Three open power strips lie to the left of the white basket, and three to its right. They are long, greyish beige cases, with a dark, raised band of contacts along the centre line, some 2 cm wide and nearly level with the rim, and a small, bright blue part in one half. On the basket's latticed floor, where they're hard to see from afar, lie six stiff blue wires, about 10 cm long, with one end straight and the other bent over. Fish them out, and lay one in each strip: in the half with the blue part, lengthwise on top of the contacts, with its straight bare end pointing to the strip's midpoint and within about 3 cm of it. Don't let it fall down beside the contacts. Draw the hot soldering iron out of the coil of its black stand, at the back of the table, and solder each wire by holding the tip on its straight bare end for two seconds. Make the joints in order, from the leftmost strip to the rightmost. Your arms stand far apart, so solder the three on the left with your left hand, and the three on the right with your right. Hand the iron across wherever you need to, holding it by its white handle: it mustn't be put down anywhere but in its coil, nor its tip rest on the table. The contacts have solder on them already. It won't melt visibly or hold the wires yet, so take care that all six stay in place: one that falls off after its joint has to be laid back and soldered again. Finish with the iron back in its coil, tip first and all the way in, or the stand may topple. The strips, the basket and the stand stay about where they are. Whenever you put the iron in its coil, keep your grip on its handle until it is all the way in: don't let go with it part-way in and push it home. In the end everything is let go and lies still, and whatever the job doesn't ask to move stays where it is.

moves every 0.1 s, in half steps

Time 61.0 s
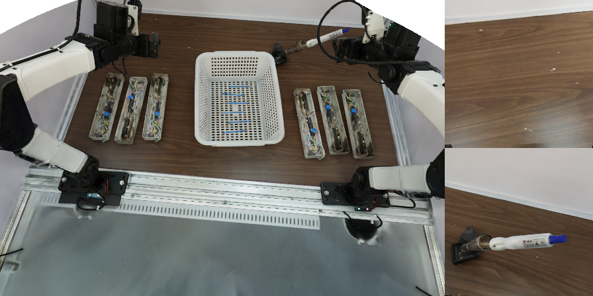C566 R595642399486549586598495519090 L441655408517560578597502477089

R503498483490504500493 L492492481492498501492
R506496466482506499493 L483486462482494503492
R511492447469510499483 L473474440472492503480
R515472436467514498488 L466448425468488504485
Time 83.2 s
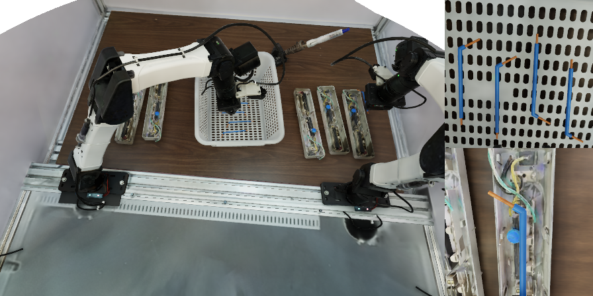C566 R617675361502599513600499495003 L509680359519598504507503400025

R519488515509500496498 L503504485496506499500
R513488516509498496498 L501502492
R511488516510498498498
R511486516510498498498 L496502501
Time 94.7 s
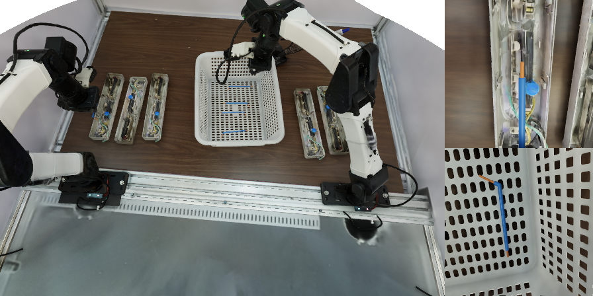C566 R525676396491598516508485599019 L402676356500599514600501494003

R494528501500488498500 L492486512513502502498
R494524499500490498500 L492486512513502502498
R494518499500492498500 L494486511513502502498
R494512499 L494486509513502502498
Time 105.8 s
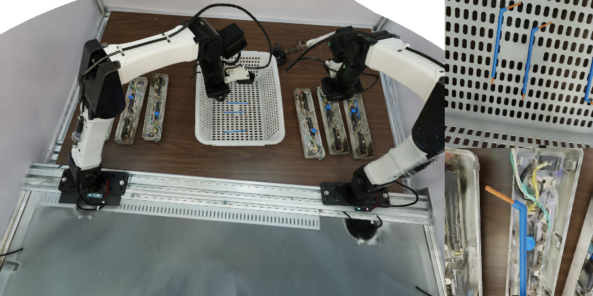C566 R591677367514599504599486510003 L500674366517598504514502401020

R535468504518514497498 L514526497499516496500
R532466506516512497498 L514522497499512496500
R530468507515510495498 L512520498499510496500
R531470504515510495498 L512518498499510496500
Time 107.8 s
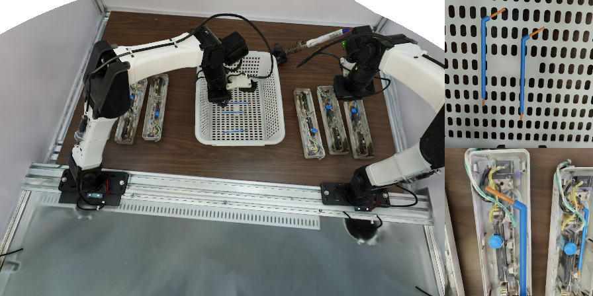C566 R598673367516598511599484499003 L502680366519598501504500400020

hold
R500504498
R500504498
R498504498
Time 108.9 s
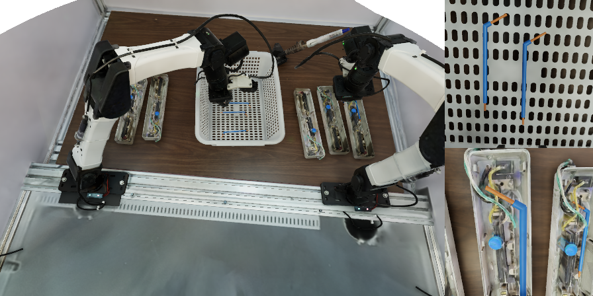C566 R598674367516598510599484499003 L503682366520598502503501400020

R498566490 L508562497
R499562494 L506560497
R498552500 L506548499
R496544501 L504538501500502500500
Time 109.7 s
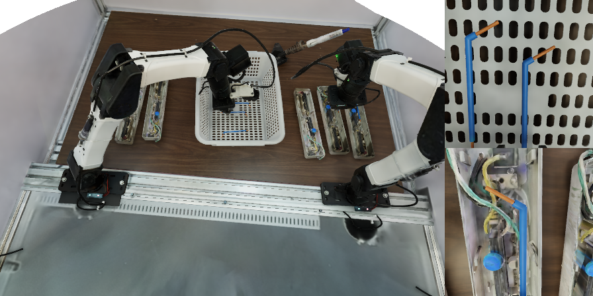C566 R598684366516598510599484499003 L506691366520598502502501400020

R497532492498496500498 L493528495
R497532492 L493528495
R497528492 L493524495
R498524490 L491520494
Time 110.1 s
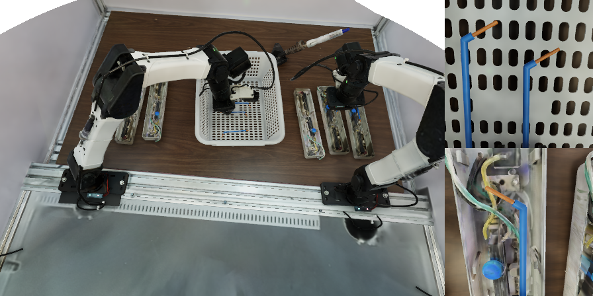C566 R598686367517598510599484499003 L506693366520598502502501400020

R498520490 L491516494
R498518488 L491514494
R498518488 L493510495
R498518488 L493510495
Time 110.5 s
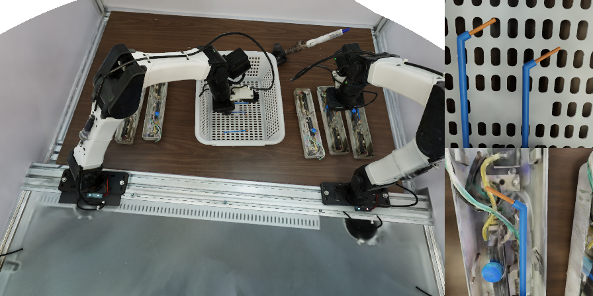C566 R598687367516598510599484499003 L506694366520598502502501400020

R498514490 L493510495
R495508497 L493508495
R496502501 L495506497
R496502501 L495506497
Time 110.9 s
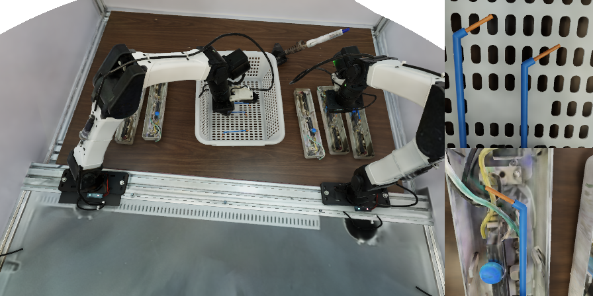C566 R598689366517598510599483499003 L505695366520598501502501400020

L495506497
L495506497
L495506497
R498502498 L495506497
R496502499 L495506497
R493504497 L495506497
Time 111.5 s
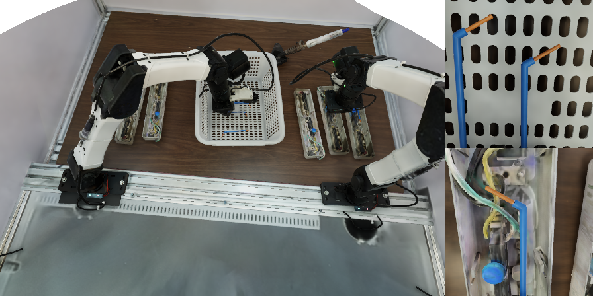C566 R598689366517598510599483500003 L505695366520598501502501400020

R493506497 L495506497
R496506499 L495506497
R496504501 L495506497
L495506497
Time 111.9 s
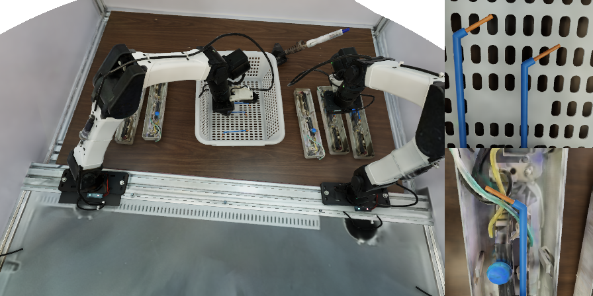C566 R597689365517598509599483502003 L505695366520598501502501400020

L495506497
L495506497
L495506497
L495506497
L495506497
L495506497
L495506497
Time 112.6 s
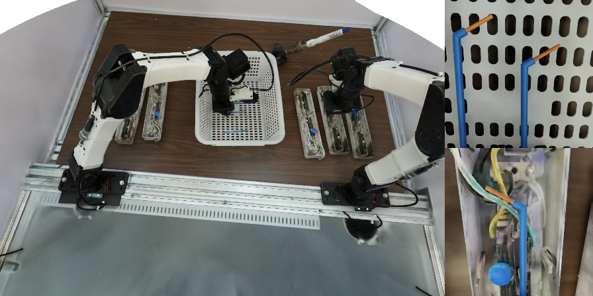C566 R597690365516598509599483501003 L505695366520598501502501400020

R502498502 L495506497500500502480
R502498502 L495506497500500502480
R502498502 L493506495498500502490
R502498502 L492506491
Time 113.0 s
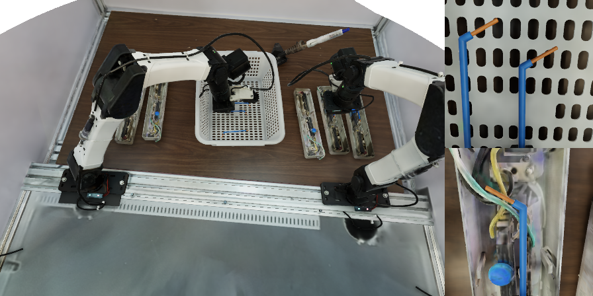C566 R597690365516598509599484501003 L506695367520598503502502400003

R502498502 L492506491
R502498502 L492506491
R502498502502500500514 L492506491
R502498502502500500512 L492506491
R502498502502500500510 L492506491
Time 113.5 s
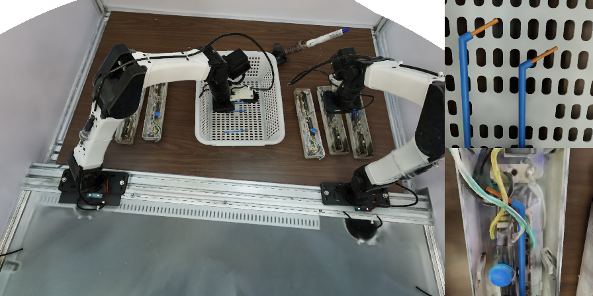C566 R597690365516598509599484501014 L506695367520598503502502400003

L492506491
L492506491
L492506491
R502486498 L492488491
R502472498 L492468491
R492446499500494500500 L486428492496488503498
R480418504500488502500 L485388495496476503498
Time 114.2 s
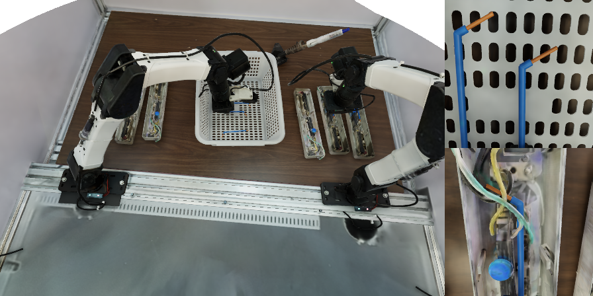C566 R597687365516598510599484501014 L505694366518598501503501400003

R453404513501474504500 L482352499500462500498
R431408511499458504500 L482328503503450495498
R440440497494464503505 L478358502504458497498
R440448493490460502505 L464366503504454499498
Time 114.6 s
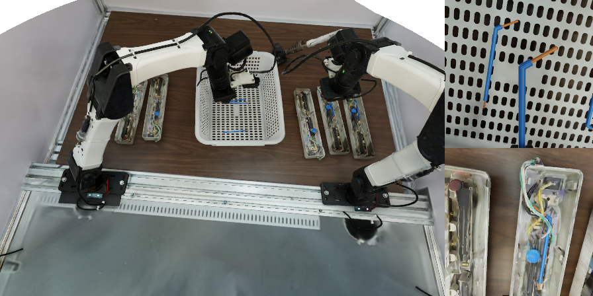C566 R588676369512598515598486513015 L505679366519598503517500401003

R438448495490456502500 L452376503504450501498
R421438502492450503500 L430394507502444502498
R412440506492446503500 L413398512506442499498
R435462500490458502500 L421412512508452499498
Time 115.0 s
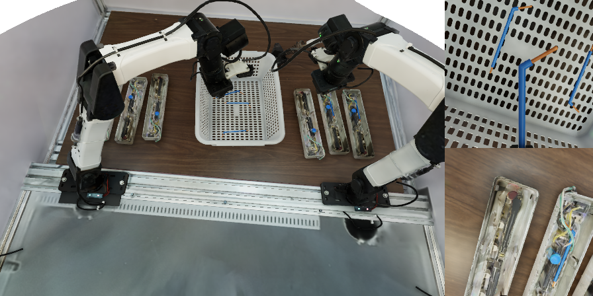C566 R578667371507598518594487532018 L500669365517598505535499406003

R442472496488460500500 L408436517506452499498
R442476496488460500500 L403458526506452501498
R439476499490460502500 L401476524504454501498
R429476501492458503505 L404470530510452498498
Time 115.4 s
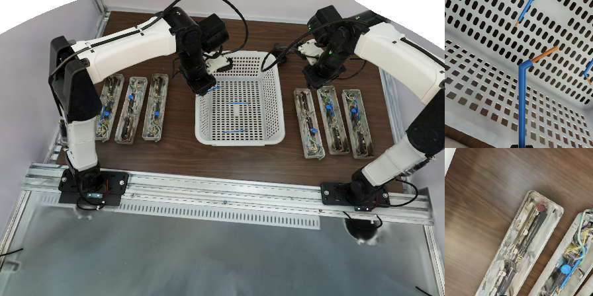C566 R568662372503599516586489550019 L485665364512599506554499416003

R427480501492456503505 L408464533513452494498
R431484500492458501500 L414462532513456494498
R425490503492458501500 L413466534515454493498
R423494502492456501500 L411472535513452494498
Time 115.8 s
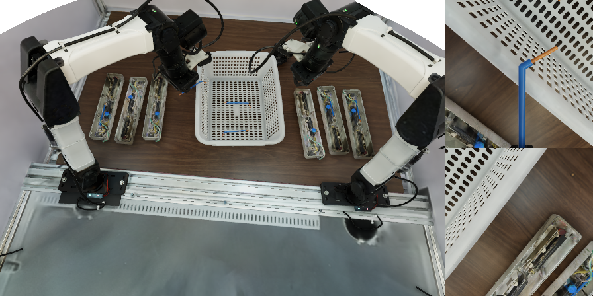C566 R557660374499599515575490565023 L472664366511599509568499427003

R427496501492460501500 L414480530513456496498
R423498502494458503500 L412484530513454496498
R421498502494456503500 L412488532514454497498
R425498503494458503500 L418490529514456497498
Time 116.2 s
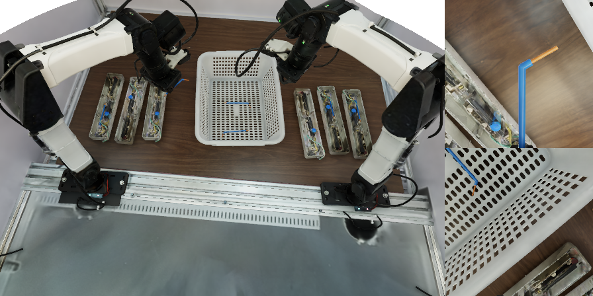C566 R546659376495599514562492578023 L459666367508599511580500441003

R421500504494458503500 L416496532514456497498
R421504502492456503500 L412500530514454497498
R427504499492458503500 L418502529514456497498
R431514498492456503500 L414502530514456497498
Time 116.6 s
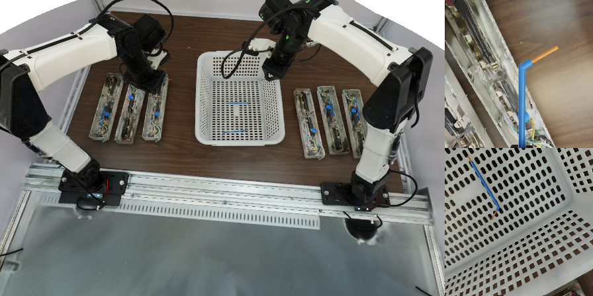C566 R534660378491599512548493588023 L447670368506599512590500456003

R438524495492456503500 L414504532514456499498
R444526494492458503500 L418504531514458499498
R446542494494454503500 L418506529514456499498
R450552495495454505500 L424504528514460499498
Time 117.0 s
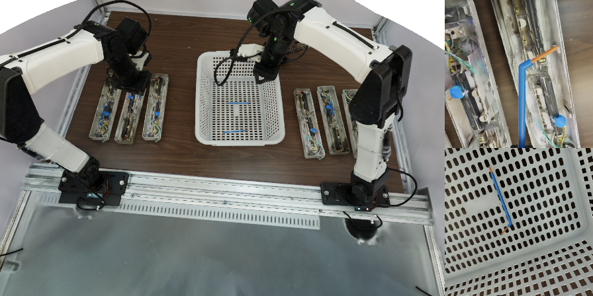C566 R528665378490599508531496595023 L436674370503599513596500473003

R456550494495456507500 L432500527514464501498
R463552497497460507500 L448492526514472501498
R468554494497466505500 L462488525514478501498
R472552493495470505500 L469486522513482502498
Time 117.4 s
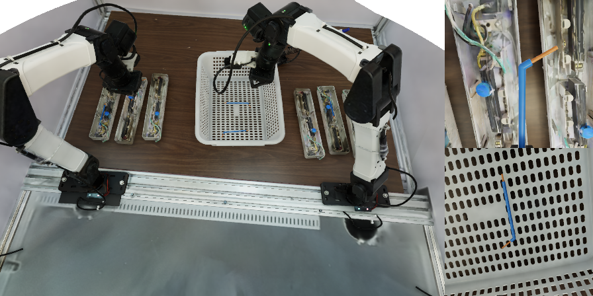C566 R524670378487599506516496599023 L430677371502599514599500483003

R474548493494474503500 L471484520513484502498
R476542492494478503500 L473484519511484502498
R480536489494482503500 L475482517511486502498
R481534487494482503500 L479480516511488502498
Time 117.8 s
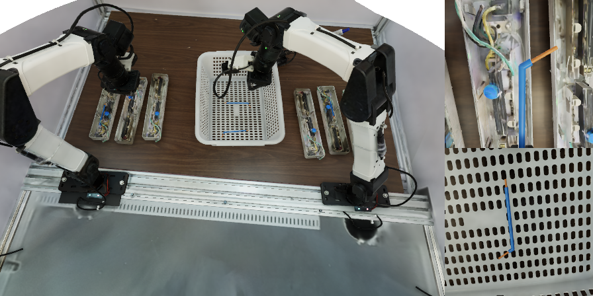C566 R523674379485599505509496600023 L428677372502599515599500485003

R483534487494482503500 L481482516511488502498
R483536487494482503500 L482482513511490502498
R483536487494484501500 L484482513511490502498
R485530486494488501500 L484480513511490502498
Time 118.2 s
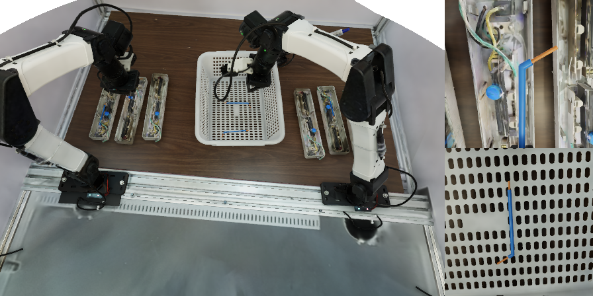C566 R522676379484599505505496600023 L428677372502599515599500486003

R485524486494490501500 L486480513511490502498
R487520486494492501500 L490488510507494503498
R487518486492492501500 L495494507
R489518484492492501500 L499498504
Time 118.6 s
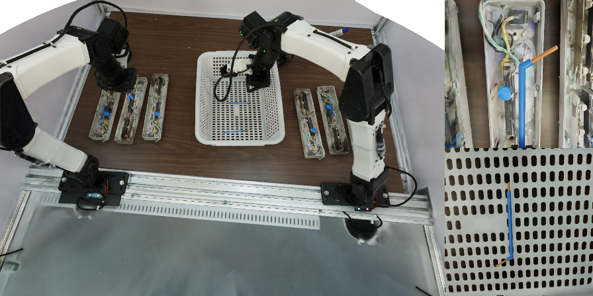C566 R521677379484599505503496600023 L426675373500598519599502490003

R489518486492492501500 L501498504
R492516487494494501500 L501498504
R494510489 L503498504
R497504494 L503498504
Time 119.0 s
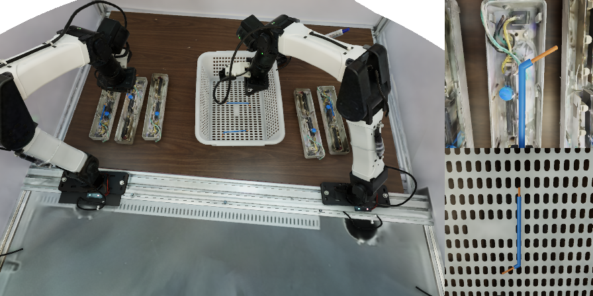C566 R520679377484599501500499600023 L426675373500598520600502490003

L503498504
hold
hold
hold
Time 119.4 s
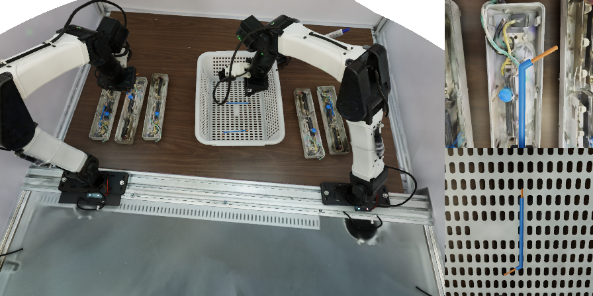C566 R520679377483599501500499600023 L426674374500598520600502490003

hold
hold
hold
hold
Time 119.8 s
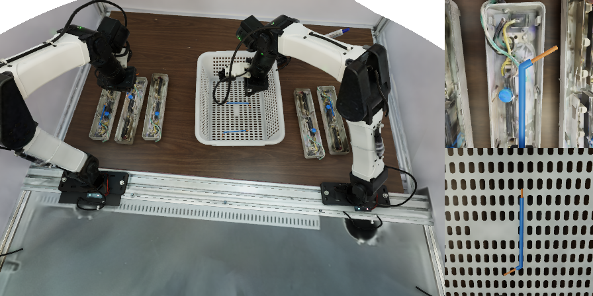C566 R520679377483599501500499600023 L426675374500598520600502490003

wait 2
R496520501 L500520500
R490540502 L500538500500498500498
R486558501 L500554500
R484562501 L499564494
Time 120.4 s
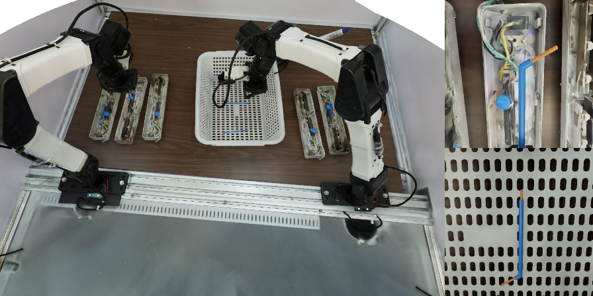C566 R520683377484599501500499600023 L426677374500598520600502490003

R482554501502502500500 L499558496
R482540503 L500548498500496500498
R485528505 L500540500
R489522504 L498536498
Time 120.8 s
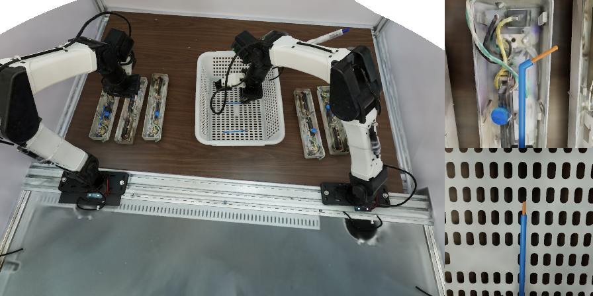C566 R517691376484599500499499600023 L426684374500598520600502491003

R492516501 L497528494
R496516501 L497526492
R498518500 L497524492
R498522500 L496528491
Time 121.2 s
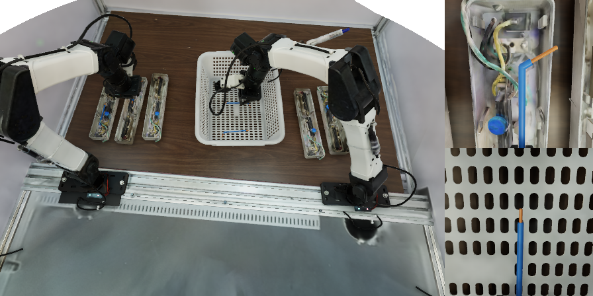C566 R517693377483598501499499600023 L426686375500598521600502491003

R500520498 L496526489
R500516498 L494526489
R500512498 L496524489
R500508500 L496522489
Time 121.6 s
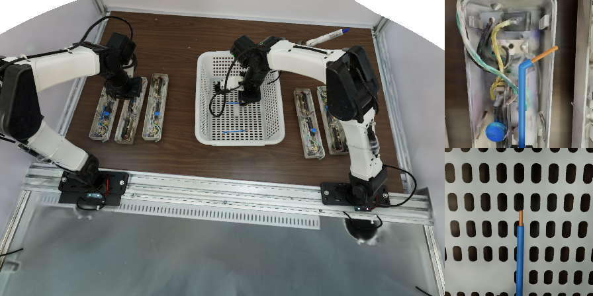C566 R516695377483598501499499600023 L427688375500598521600502491003

R500508498 L494520487
R502506498 L494516487
R502506498 L494516487
R502506498 L494514487
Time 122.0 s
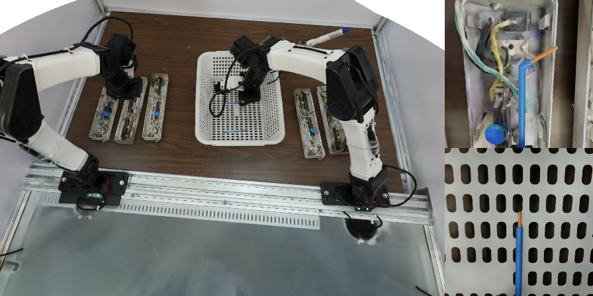C566 R516695377483598501499498600023 L427688375500598521600502491003

R502506498 L496514487
R502506498 L496512489
R502506498 L497506494
R502506498
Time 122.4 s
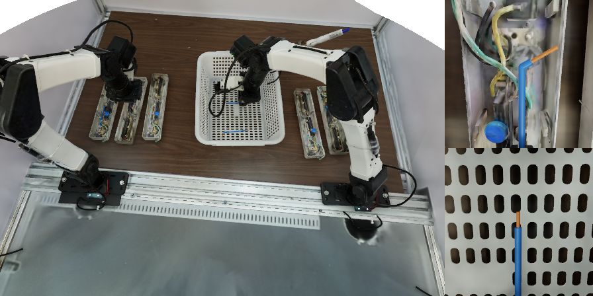C566 R516695377483598501501499600023 L426690374500598519600502492003

R502506498
R502506498
R502506498
R502506498
R502506498500500498477 L500500498500500500514
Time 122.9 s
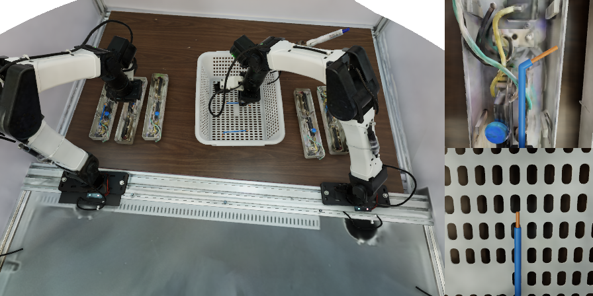C566 R516695377483598502501499600018 L426690374499598520600502492003

R502506498500500498477 L500500498500500500512
R502506498500500498488 L500500500500500500510
R504506497
R504506497
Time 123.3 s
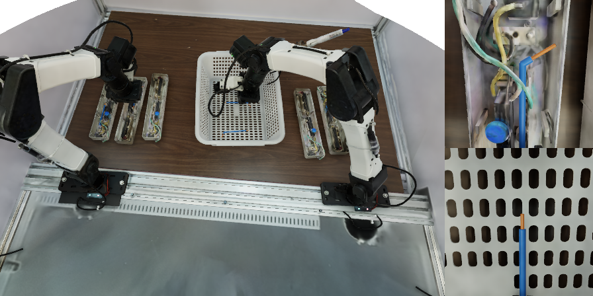C566 R516695377482598501501499600003 L426690374499598519600502492015

R504506497
R504486497 L500486500
R504466497 L500474502
R513430492498514498498 L512448498500506500500
R520394488500528498498 L521422494502510500500
R526372487502538500498 L547412487502522500500
R526354489507544503498 L566418474502530500500
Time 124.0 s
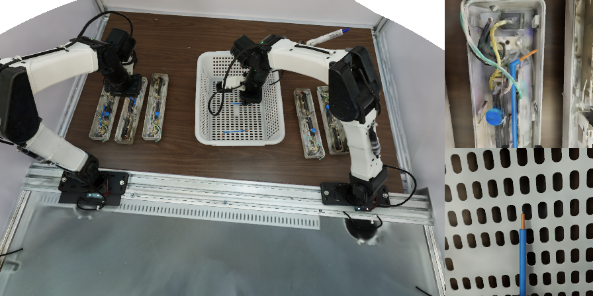C566 R519693374487599498509503600003 L427683375500598521600502491015

R520350496512540508498 L571438465498534500500
R521358494512542508498 L572450460496536501505
R525370491509542506498 L568448463496538501505
R525382491507540505498 L569446467498538500500
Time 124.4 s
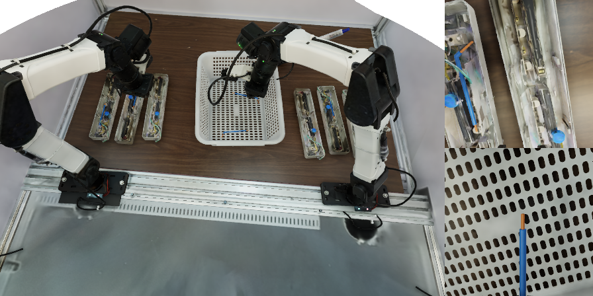C566 R523679373487599503530501595003 L440675370504598521596502473019

R530386488507540507498 L573444466498540500500
R536390485509542506498 L574450462496540503500
R538396483509540506498 L570456463494540503500
R552412474509542506498 L574462462492540503500
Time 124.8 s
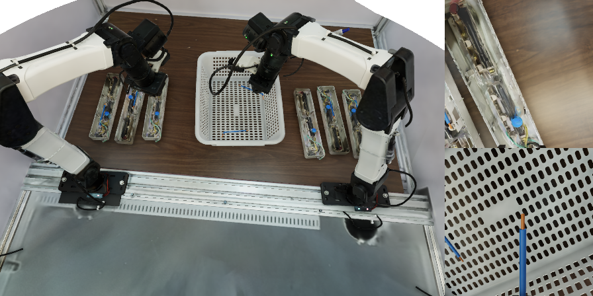C566 R526669371487599507547500588003 L452668367508597521590502456019

R563432466507544505498 L574466460492542503500
R565448464505540503498 L570470461492540503500
R566450470509542504498 L576474458494542503505
R568454471509544504498 L580478457494544503505
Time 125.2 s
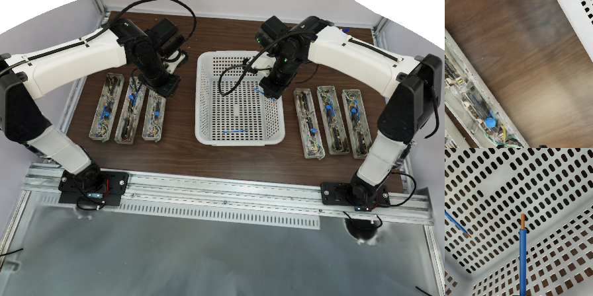C566 R536667364491599507562500578003 L463664363510598520581503441022

R566460474509542504498 L576480460494540503500
R565458478511542506498 L580486459494542501500
R565460480513544506498 L582488459494542501500
R566464482513542506498 L578490459494542501500
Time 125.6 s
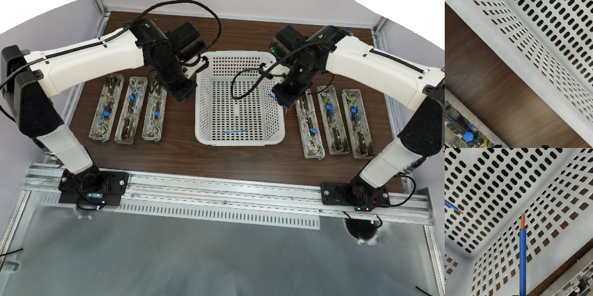C566 R545666357494599508575499566003 L475663359512598517569504428024

R567464480513544506498 L584492456494544501500
R568464482513544506498 L585494456494544501500
R564468482513542506498 L580494457494542501500
R567474480511544506498 L583498454494544501500
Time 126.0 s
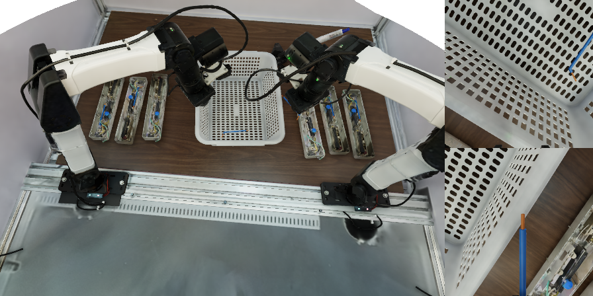C566 R555665352495599511586499551003 L488663355515598515555504417024

R571480475511546504498 L583504452494546501500
R563482480511542502498 L571502456494542501500
R562492481511546502498 L563524458494546501500
R560502481511546502498 L552538462494546501500
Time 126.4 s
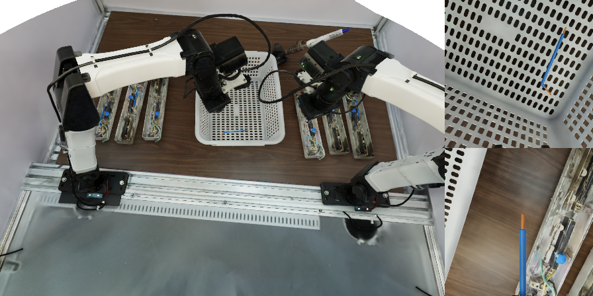C566 R564666347497599513594498534003 L498666351516598511540504408024

R556506482508542501498 L543538468494542501500
R543506492511538502498 L542540474495540497500
R531504502513532504498 L538538477495536495500
R525508506511528504498 L533534480497532494500
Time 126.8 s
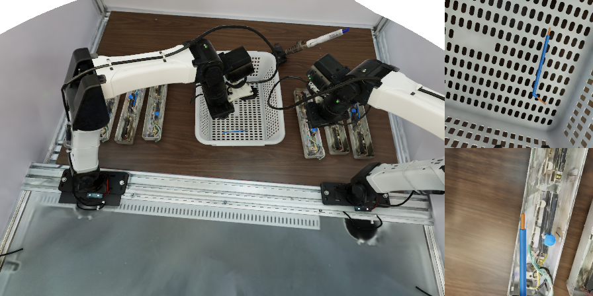C566 R570670344500599512598497520003 L501671350516598508528504404024

R524504508511524504498 L527536479495528495500
R516496511513520504498 L522536478495524497500
R515492514513516504498 L520528476495522497500
R512490512513514504498 L520524476495520497500
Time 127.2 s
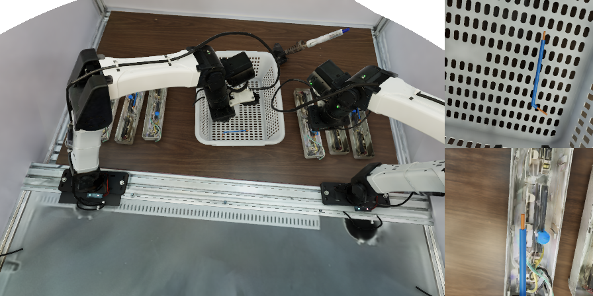C566 R572674342502599512599497511003 L503676349517598508519504402024

R512490512513514502498 L518522476495518497500
R514492510513514502498 L518524476493518497500
R514492510513514502498 L516528477494518499500
R514490510511510502498 L514522479494516499500
